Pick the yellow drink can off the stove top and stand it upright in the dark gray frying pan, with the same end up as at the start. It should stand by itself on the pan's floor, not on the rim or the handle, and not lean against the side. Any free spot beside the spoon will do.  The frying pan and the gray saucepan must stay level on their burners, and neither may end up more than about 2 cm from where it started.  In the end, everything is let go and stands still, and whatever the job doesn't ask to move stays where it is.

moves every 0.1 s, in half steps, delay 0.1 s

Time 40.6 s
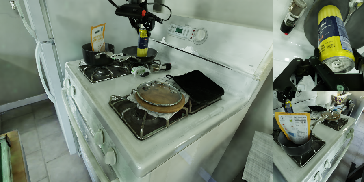C532 R514542462525590535418501558058e429476341

R513494532507500496490
R513494532507500496490
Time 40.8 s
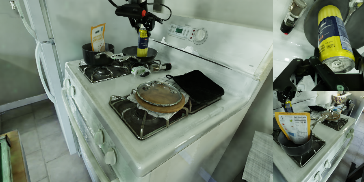C532 R514542462526590535418501558058e429476341

R513494530507500496490
R511496524
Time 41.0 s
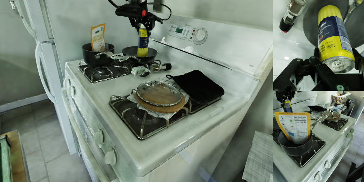C532 R514541464526589536418500558058e430476342

R508498514
R506498507
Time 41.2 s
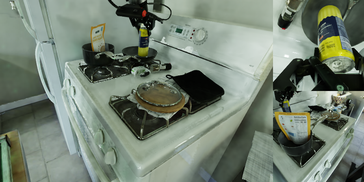C532 R515541465527589538418500558058e430477343

R504498501
R501498498
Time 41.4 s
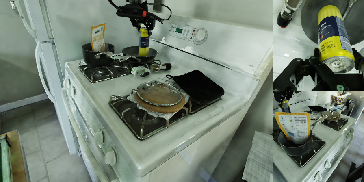C532 R515541466527588538418500558058e430478343

R501498496
R500500494
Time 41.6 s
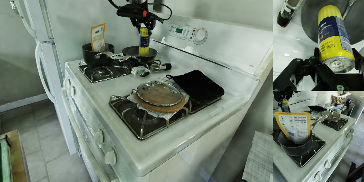C532 R516541466527588538418500558058e430478343

R499500496
R497500497
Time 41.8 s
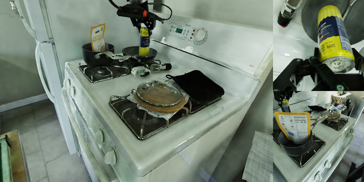C532 R516541466528588538418500558058e431478343

R495500497
R495500497
R497500497
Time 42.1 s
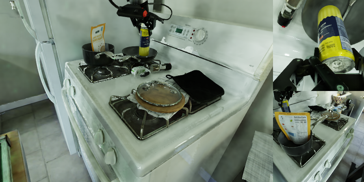C532 R516541466527588538418500558058e431478343

R497500497
R499500496
R499500496
R499500496
R497500497
R497500497
R497506497
R498512499
R499516498
R500520500
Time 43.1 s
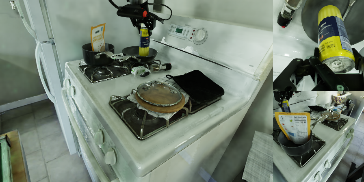C532 R516541466527588538418500558058e431478343

R501522502
R503522503
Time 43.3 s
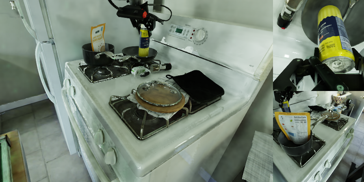C532 R516542466527589538418500558058e431478343

R504524505
R506524507
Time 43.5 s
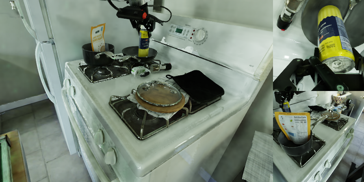C532 R515543466527589537418500558058e431478343

R507524508
R507522508
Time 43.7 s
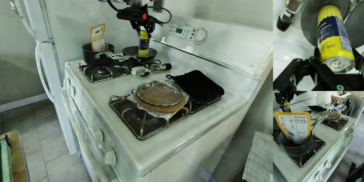C532 R515545466527589537418500558058e431478343

R504522507
R504520507
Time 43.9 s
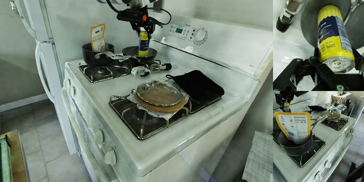C532 R516546466527589537418500558058e431479344

R504520507
R504520507
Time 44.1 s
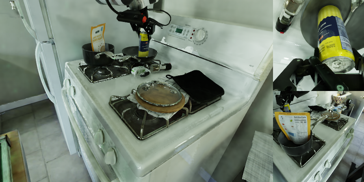C532 R516547466527589537418500558058e431479344

R504520507
R504522505
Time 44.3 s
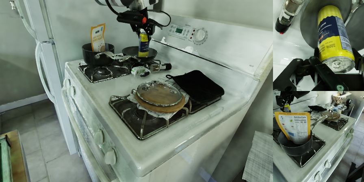C532 R516548466527589537418500558058e431479344

R504524505
R503528503
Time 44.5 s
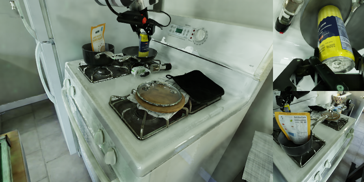C532 R516548466527589538418500558058e431479344

R503532503
R503532503
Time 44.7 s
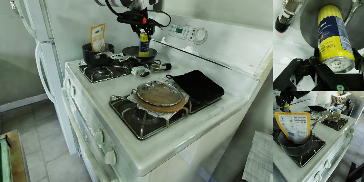C532 R516548466527588538418500558058e431479344

R502532501
R502532501
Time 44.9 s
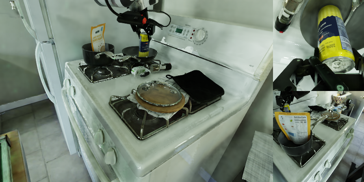C532 R516548466527588538418500558058e431479344

R502532501
R502532501
R502532501
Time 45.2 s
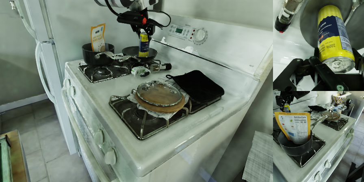C532 R516548466528588538418500558058e431479344

R500500500
R500500500500500500490
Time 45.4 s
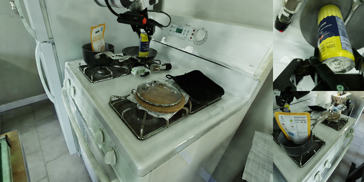C532 R516548467528588539418500558058e431479344

hold
hold
R500500500500500500530
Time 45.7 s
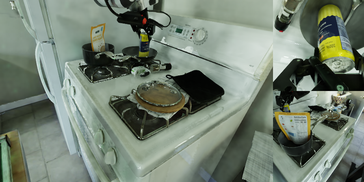C532 R516548467528588539418500558058e431479344

R500500500500500500530
R500500500500500500530
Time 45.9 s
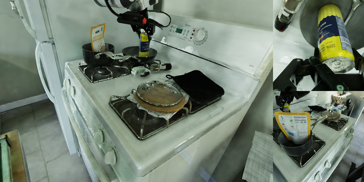C532 R516548467528588539418500558061e431479344

R500498500500500500524
R501492502500500500515
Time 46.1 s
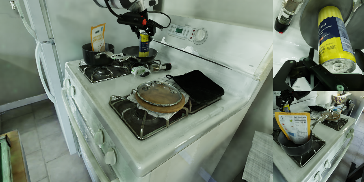C532 R516549467528588538418500558077e431479344

R501490502502500499506
R501490502
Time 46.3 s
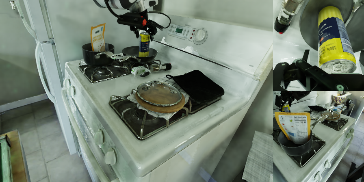C532 R516549467528588538418500558088e431479344

R500490500
R499492498
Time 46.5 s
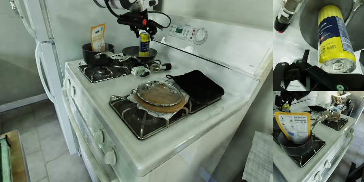C532 R516549467528588539418500558088e431479344

R499492498
R499494498
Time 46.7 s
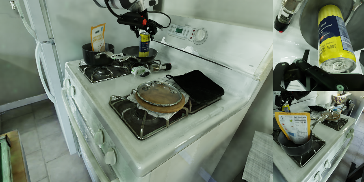C532 R516548467528588539418500558088e431479344

R498496499
hold
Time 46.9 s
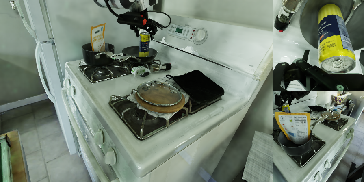C532 R516548467528588539418500558088e431479344

R484458480
R472418460
